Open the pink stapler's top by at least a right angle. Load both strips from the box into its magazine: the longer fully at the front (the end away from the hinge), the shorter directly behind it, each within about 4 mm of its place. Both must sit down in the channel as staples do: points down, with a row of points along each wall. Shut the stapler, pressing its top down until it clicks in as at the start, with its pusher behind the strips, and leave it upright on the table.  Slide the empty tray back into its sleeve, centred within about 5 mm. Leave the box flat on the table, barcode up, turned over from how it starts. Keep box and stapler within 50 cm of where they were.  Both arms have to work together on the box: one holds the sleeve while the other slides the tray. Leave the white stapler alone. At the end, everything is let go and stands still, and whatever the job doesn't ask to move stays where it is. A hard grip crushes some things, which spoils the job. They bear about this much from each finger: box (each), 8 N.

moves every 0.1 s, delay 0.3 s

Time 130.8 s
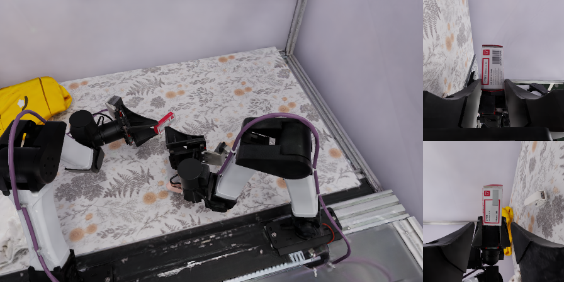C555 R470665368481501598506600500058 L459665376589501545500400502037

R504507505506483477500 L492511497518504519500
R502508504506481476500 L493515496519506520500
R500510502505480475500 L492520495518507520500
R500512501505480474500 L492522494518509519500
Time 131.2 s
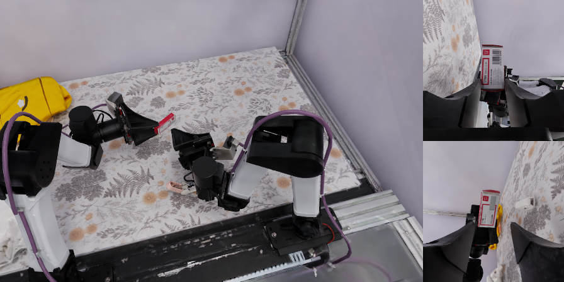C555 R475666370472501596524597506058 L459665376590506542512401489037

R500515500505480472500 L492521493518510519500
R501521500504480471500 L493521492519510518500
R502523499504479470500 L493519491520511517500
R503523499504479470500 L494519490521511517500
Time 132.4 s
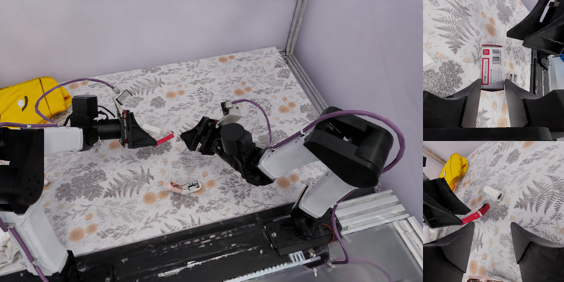C555 R482673374437523574570559540058 L456676371591529528540443429037

R501512501504480474500 L497520489523510512500
R501512501504480474500 L497523487523510511500
R502511501504480475500 L496524487523510511500
R503511500505480475500 L496527487521509509500
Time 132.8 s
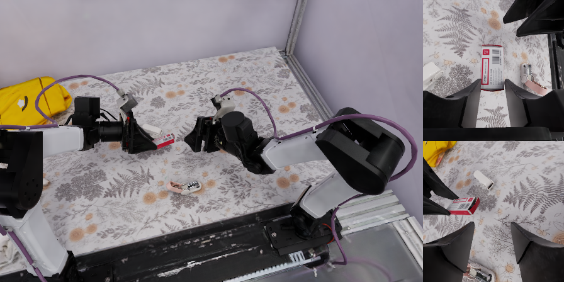C555 R484676375432535565573540555058 L456678370591532526537468413037

R503512500504481475500 L496528489519508508500
R501514500505478480500 L497533492513505506500
R500516501504476485500 L498537496508503504500
R498521500503473490500 L498536497503501502500
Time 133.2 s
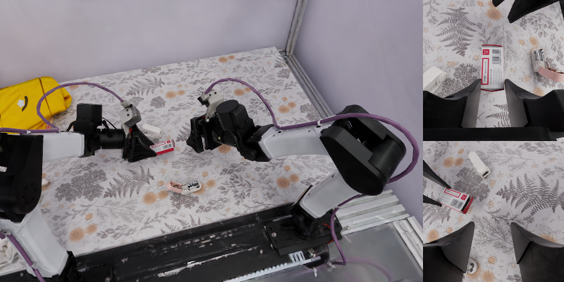C555 R485677376431548555570521569058 L455683367590535525530491405037

R495519499503471494500 L499537496
R488514497503468499500 L498535494497500501500
R483509496504467501500 L499531494497500501500
R480508496504467503496 L499527493496500501500
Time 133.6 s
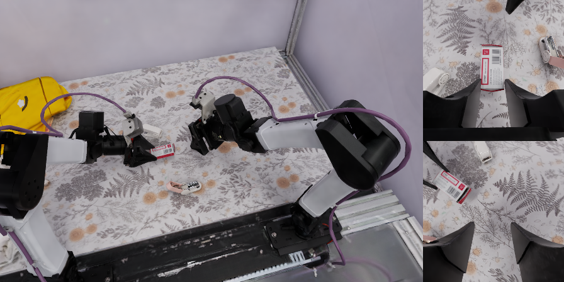C555 R486683376428556542556509583058 L455689368590535526527501404037

R479508495504466503500 L499524491495499501500
R481509494504467503500 L498522490494499501500
R483510493503467503500 L498521490494499501500
R485510492502469503500 L498521490494499500500
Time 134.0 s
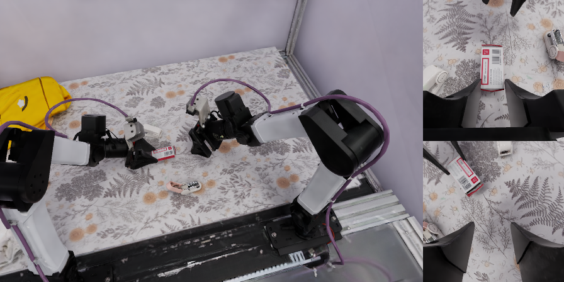C555 R483686375420555522530506595056 L455691369590534526527503404037

R487510492501472502500 L498521490494499500500
R489509492500475502500 L498519491494499500500
R493507492499482502500 L499512495495500500500
R495507492498483502495 L499503499
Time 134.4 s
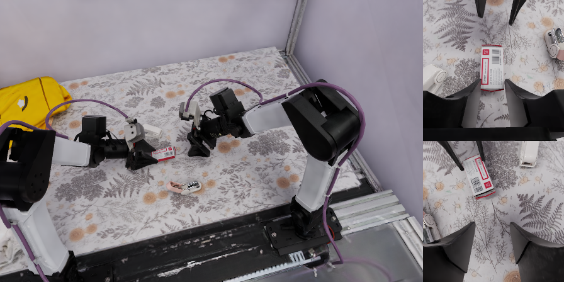C555 R478689375416554502504502600055 L455693368590535526527503404037

R496508492498484502495
R494509494498483502500
R494509494497484502500
R497508494496488501500
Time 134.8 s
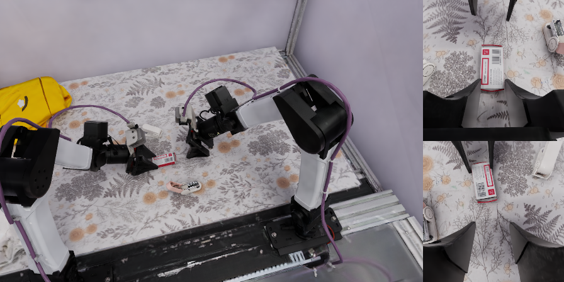C555 R476691373417554490488499599051 L455696366590536525527500404037

R499505494496492501500
R500503494495495501500
R499502496495496502500
R498501497495497502500
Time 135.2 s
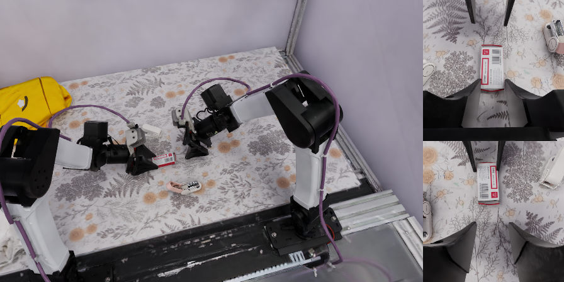C555 R475692373418555482477497597051 L455696366590536525527499404037

R498501497495498502500
R499502498495498502500
R500502498496499501500
hold
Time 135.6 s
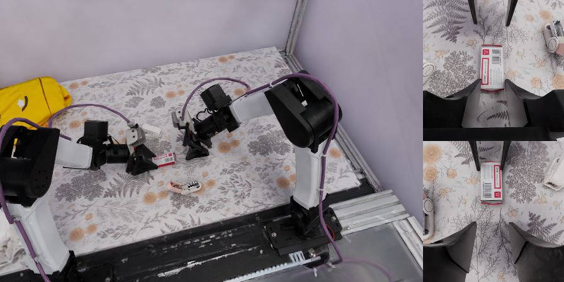C555 R475692373419554480475498597051 L455696366590536524527498404037

hold
hold
hold
hold
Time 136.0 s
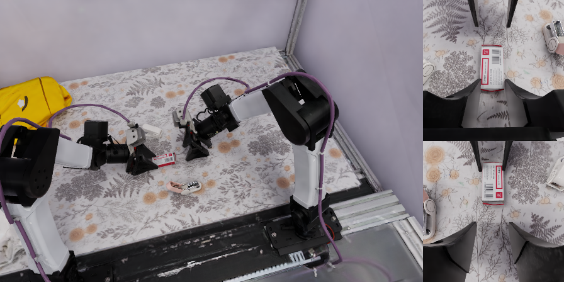C555 R475693372418553477474501596051 L455696366590536524527498404037

R496501499
R491503498
R487506498
R485507498
R486506498
R487504499
R487503501
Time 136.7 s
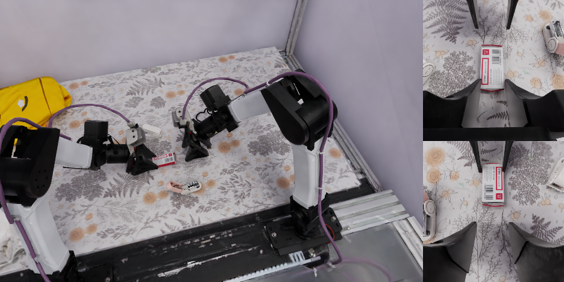C555 R473694372418553476473502596051 L455696366590536524527498404037

R487505502
R489505502502501499500
R490505502503502498500
R490505503503502498500
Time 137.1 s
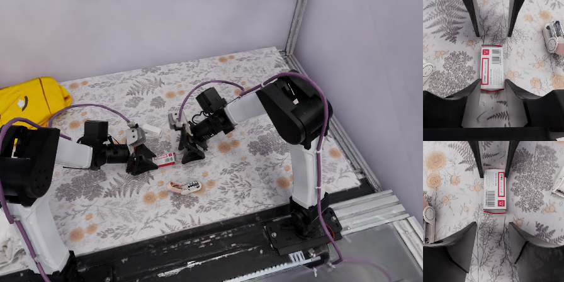C555 R471695370418552475472503596051 L455696366590536524527498404037

R489505502503502498500
R491505502503502498500
R493504503503502499500
R495503503503502499500
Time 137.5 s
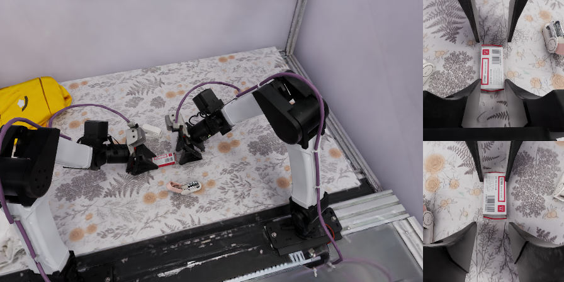C555 R469696370418552474472503596051 L455696366590536524527498404037

R496503504503502499500
R496503503502503498500
R497503503502503498500
R497503503502502499500
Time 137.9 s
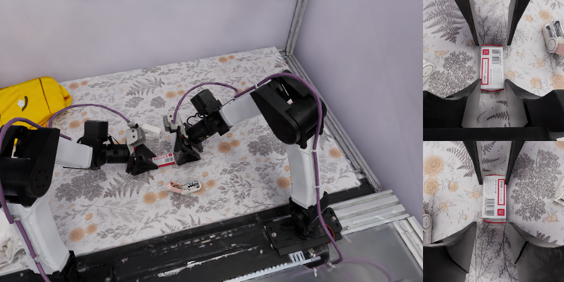C555 R468696370418552475471502596051 L455696366590536524527498404037

R498502502
R499502501
hold
hold
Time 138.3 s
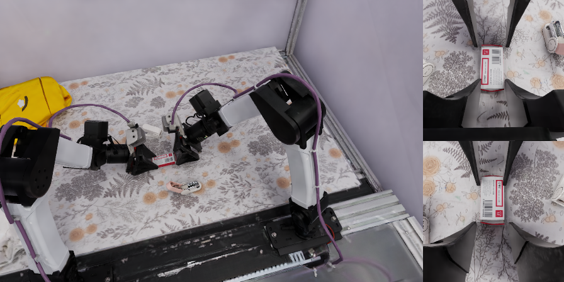C555 R467697371419553477473501596051 L455696366590536524527498404037

R501501499
R502501499
R502501498
R502501498
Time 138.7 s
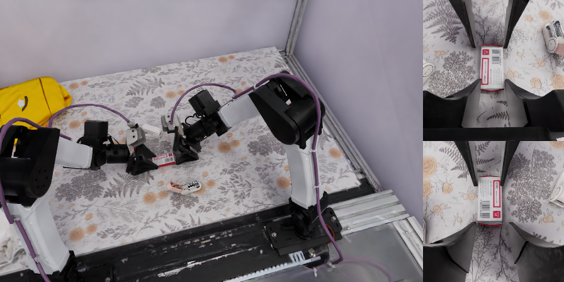C555 R467697371418553478474500596051 L455696366590536524527498404037

R502501498
R502501498
R502501498
R502501499
R502501498
R501501498
R501501498
R501501498
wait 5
R500499500500500500495
R500499500500500500495
R500499500500500500495
R500499500500500500495
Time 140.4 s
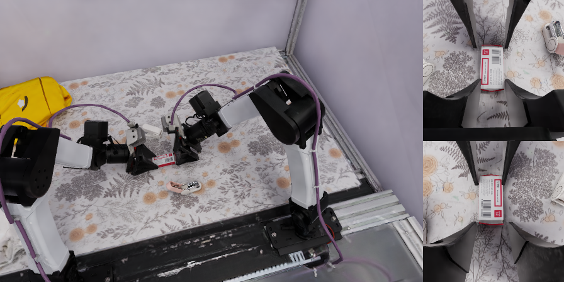C555 R467697371419554478474500596050 L455696366590536524527498404037

R500499500500500500495
R500499500500500500495
R500499500500500500495
R500499500500500500495
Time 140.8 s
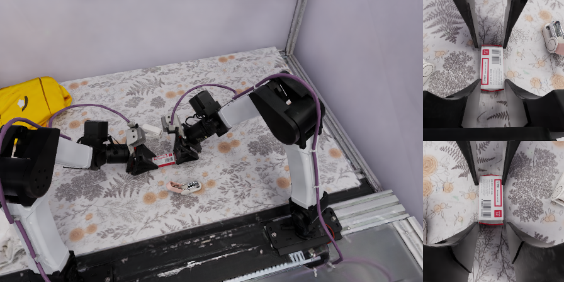C555 R467697371419554478474500596043 L455696366590536524526498404037

R500499500500500500495
R500499500500500500495
R500499500500500500495
hold
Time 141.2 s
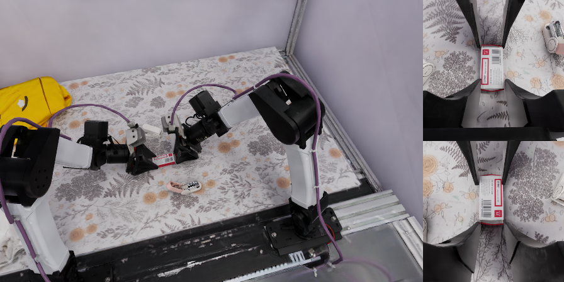C555 R467697371419554477474501596037 L455696366590536524526498404037

R499499501
R499499501
R499499502
R499499502
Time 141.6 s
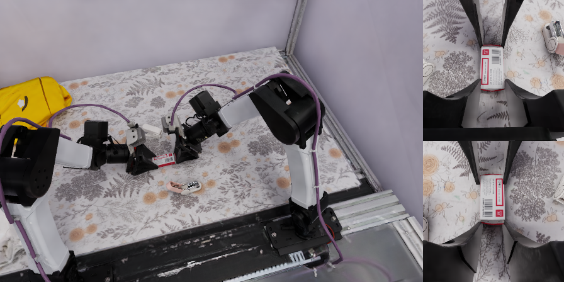C555 R467697370419554477474501596033 L455696366590536524526498404037

R499499502501500500495
R499499501501500500495
R499499501501500500495
R499499502501500500508
R499499502
R499499502
R499499502
